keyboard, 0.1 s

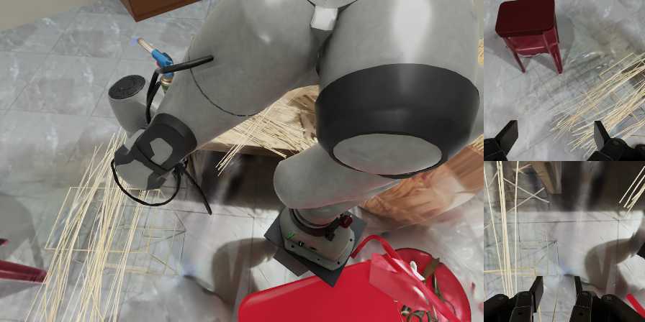R -213 689 352, 0 100 0, 99 0 -11, 40. L -497 418 -85, -38 88 29, 61 0 79, 88. Camera 1219, 0 86 50, 100 0 0

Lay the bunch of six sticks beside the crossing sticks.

R> a14 s13
